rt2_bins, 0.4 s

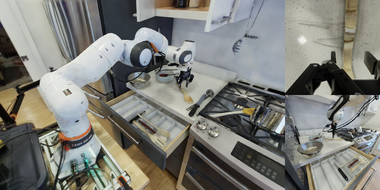R 794 12 52, 2 0 -100, 86 -50 2, 52. Camera -41 -505 637, 52 63 -58, 76 -64 -2

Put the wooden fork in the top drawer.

0 128 128 129 128 128 128 103
